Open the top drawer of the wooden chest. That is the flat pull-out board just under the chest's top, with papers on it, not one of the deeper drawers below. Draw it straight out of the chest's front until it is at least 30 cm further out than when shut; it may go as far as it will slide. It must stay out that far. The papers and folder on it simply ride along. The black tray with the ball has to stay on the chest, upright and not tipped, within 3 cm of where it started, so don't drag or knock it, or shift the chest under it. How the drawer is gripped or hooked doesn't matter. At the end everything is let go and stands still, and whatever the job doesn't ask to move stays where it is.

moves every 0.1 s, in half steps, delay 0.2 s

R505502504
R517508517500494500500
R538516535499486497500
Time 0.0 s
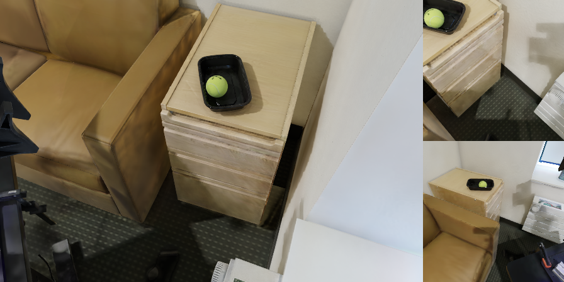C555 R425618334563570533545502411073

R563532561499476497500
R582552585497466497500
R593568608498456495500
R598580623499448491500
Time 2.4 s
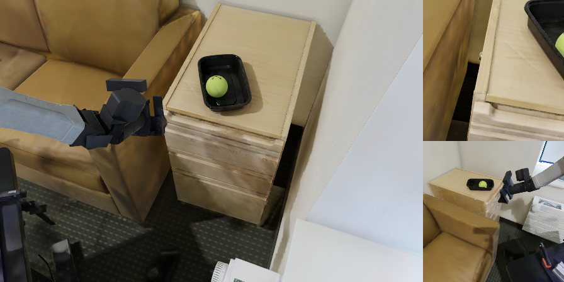C555 R464687397527556579596483480073

R491514501
R495502502
R497496501
R497496501
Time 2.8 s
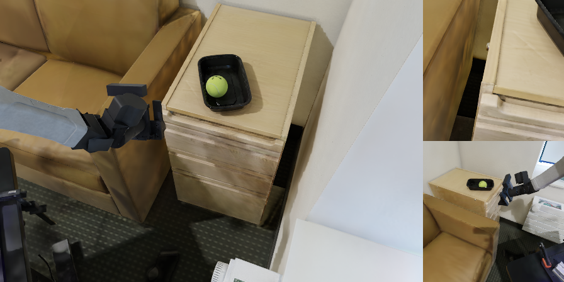C555 R462691396524557578597484482073

hold
hold
R503496499
R503494499
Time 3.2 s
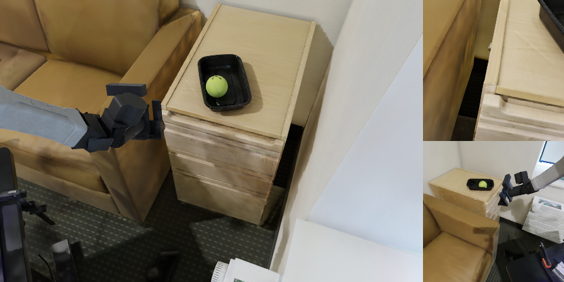C555 R462691397524557578597485482073

R502494501
R502496501
R502496501
R502496501
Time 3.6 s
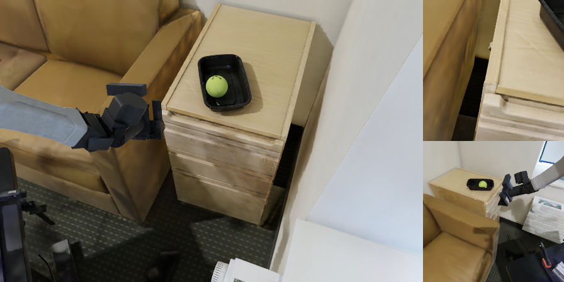C555 R462691397523558578597485482073

R502496501
R502496501
R502496501
R502496501
R503496499
R502496501
R510508538515504495485
R515518576528506489485
R525530603537506486494
R523548606540504489507
R522556585532506493500
R528552563525506494500
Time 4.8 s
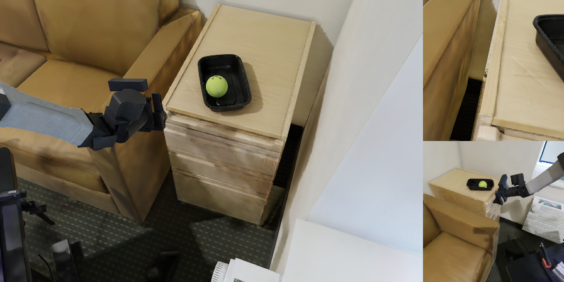C555 R464690406526548583596481480061

R528540540517508495500
R525536526511508498500
R514538514506506500500
R508544507504506501500
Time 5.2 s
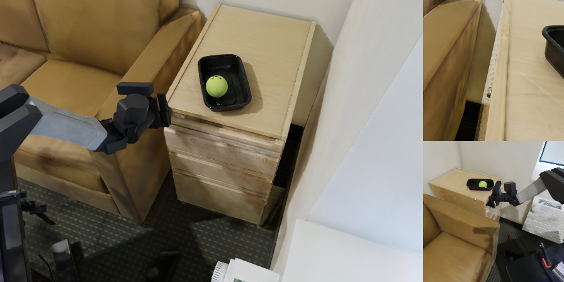C555 R467699419527537589596481478058

R501550503
R497548497498504506500
R495544496498504506500
R495544496498504506500
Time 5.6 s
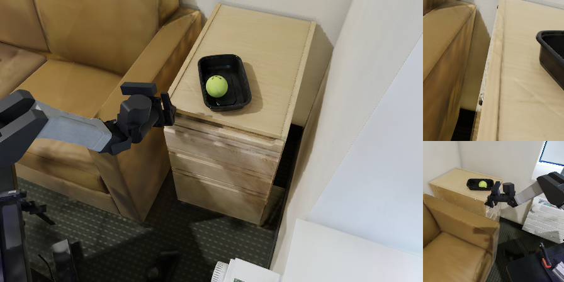C555 R470700422529532590595479476058

R495544496496504505500
R494544498
R494544498
R492544497
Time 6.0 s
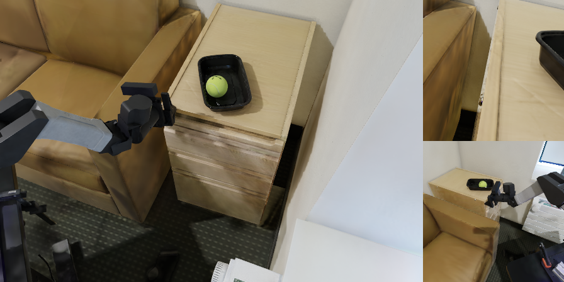C555 R470700422529532590595480477058

R492544497
R492544497
R488536485
R484528473
R485534476
R491532484
R505508498
R509506503
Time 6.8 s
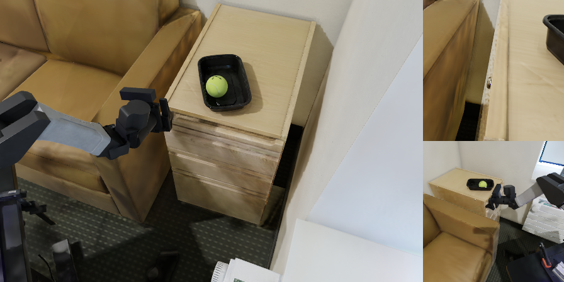C555 R467705420528535589596483476058

R511510506
R506516502
R499528497
R491542490496502505500
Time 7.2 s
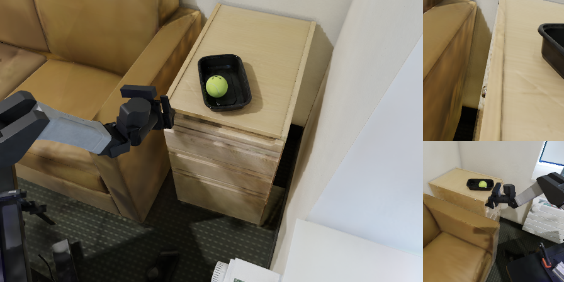C555 R470701421529533590595480476058

R491544490496502505500
R491544488496502505500
R491544488496502505500
R493538491496502505500
R496522494
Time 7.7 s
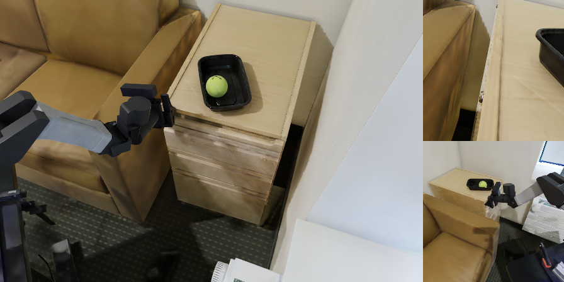C555 R470702422529532590595480476058

R501504498
R502494501
R502492501
R502492501
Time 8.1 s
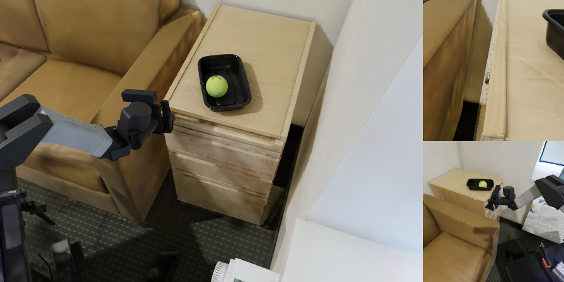C555 R468707420529535589595482476058

R502492501
R502492501
R502494501
R502494501
R502494501
R502494501
R502494501
R500496500
R500496500
R500496500
R500496500
R500496500
hold
R500496500500500500460
R502494501500500500460
R501494503501500498473
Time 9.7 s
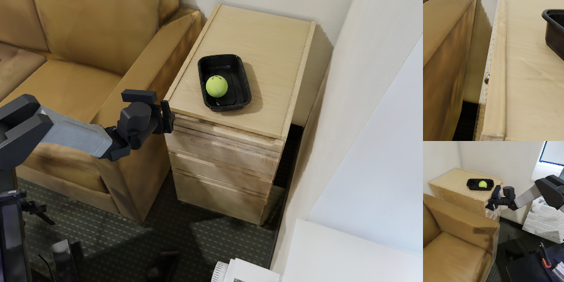C555 R468707420530535589595482475051

R501494503500500500491
R504494501501502498491
R504494501501502498491
R504494501
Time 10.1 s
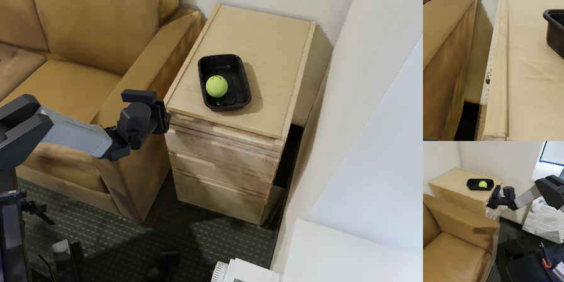C555 R468707420529535589595482475027

R502494501
R502494501
R502496501
R502496501
R502494501
R502496501
R502496501
R502496501
R502496501
R502496501
R502496501
R502496501
R502496501
R502496501
R502496501
R502496501
R502496501
R502496501
R502496501
hold
hold
R502496501
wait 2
R498500489
R491502478
R483502453
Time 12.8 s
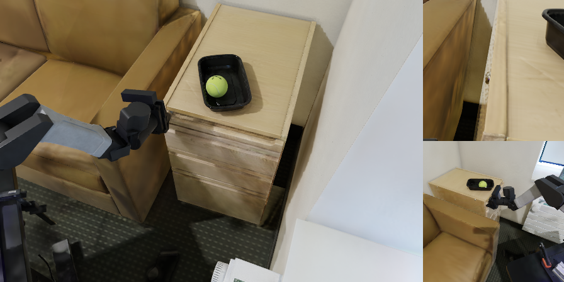C555 R468707420530534589595482475027

R473504439
R461504414
R455504394500492500490
R450504380502492501490
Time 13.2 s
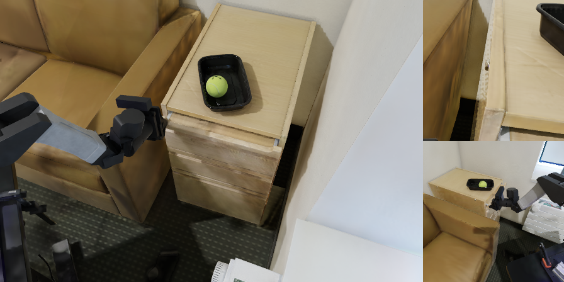C555 R466707413533535588594482472027

R448502375503490499490
R446502372503490499490
R447502370503490499490
R446500372503490499490
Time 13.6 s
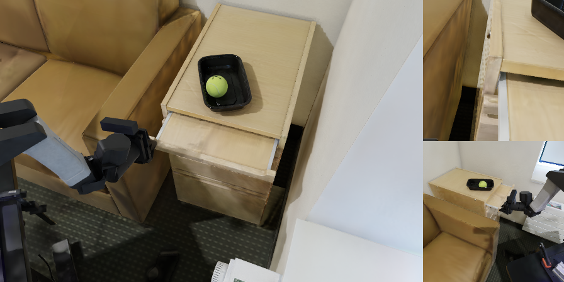C555 R458707392533535587594482472027

R448500373503488497490
R448500373503488497490
R448500375503488497490
R451500384504490495490
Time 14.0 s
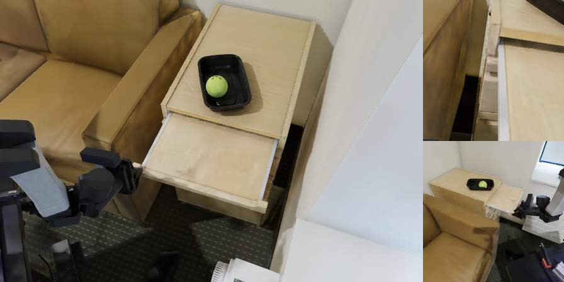C555 R451707372533536587594483471027

R455498396504490495490
R464498419504488495490
R469498438502488494490
R478496462502488494490
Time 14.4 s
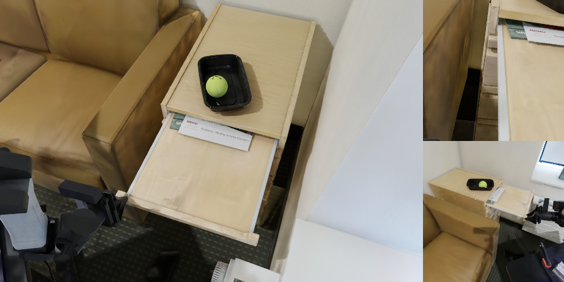C555 R443707349533535588594485471026

R485496477502488494490
R490496492502488494490
R493496502502488494490
R495496507503488492490
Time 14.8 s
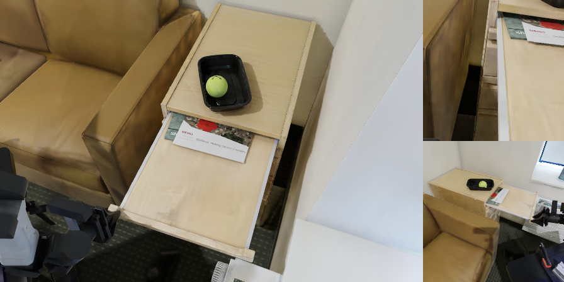C555 R440707341533535588594485471026

R495496507503490492490
R495496507503490492490
R495496507503488492490
R495496507503490492490
R495496509502490494490
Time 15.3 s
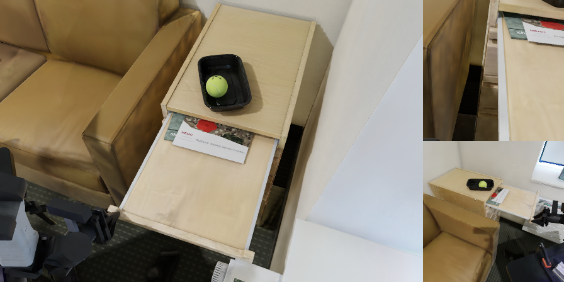C555 R440707341533535588595485471026

R499496508502492494490
R499496508502494494490
R499496508501494496490
R500496506501496496490
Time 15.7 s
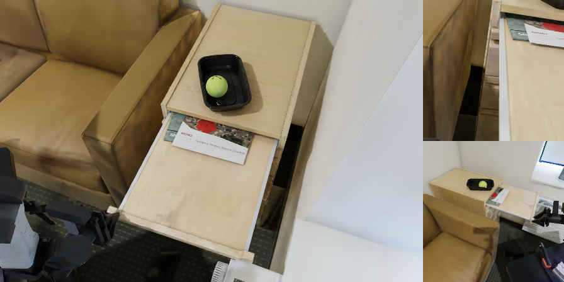C555 R440707340531534589595484472026

R500496506
R500496506
R500496506
R501496504501496496519
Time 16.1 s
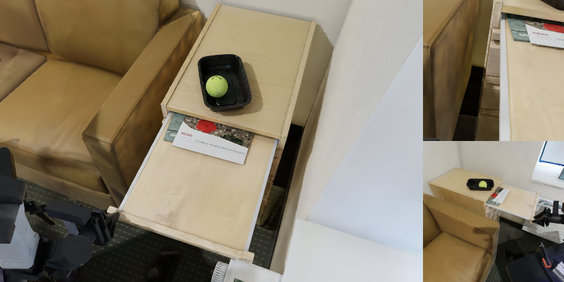C555 R440707340531534589595484473026

R499498502501498496519
R495480496502500501529
R487482476498510518511
R480466456495516530524
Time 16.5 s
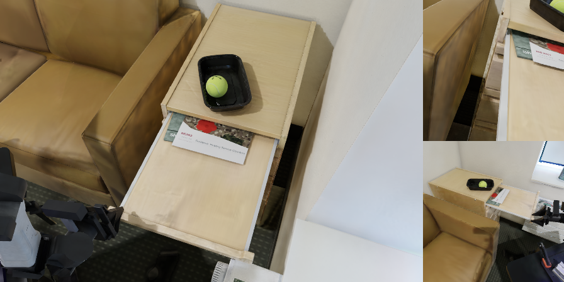C555 R441704343528529591594475479047

R476454444496520535514
R471468440496522541509
R465492443496522547500
R460530458494520553500
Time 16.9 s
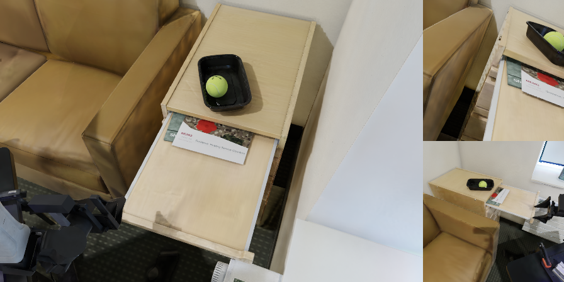C555 R443688342527524593591463483076

R457552467495520556500
R457564472495520554500
R461562473496522552500
R468558471495522549500
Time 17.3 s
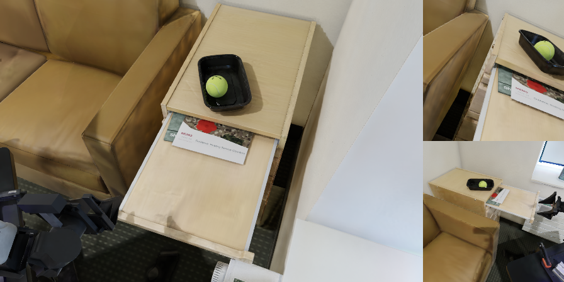C555 R443682339527524593591462484074

R470556472495522549500
R475552474494522545500
R482544481495520538500
R488534487494514528500
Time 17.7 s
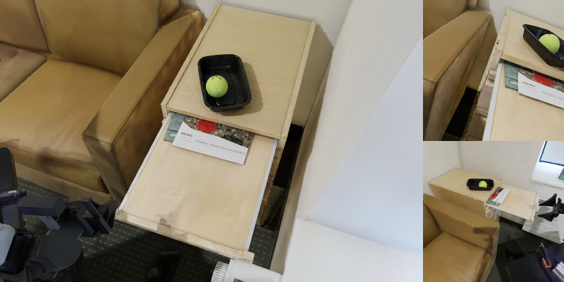C555 R440685338527526593593469482074

R495524492495510519500
R498514493497506509500
R501508496
hold
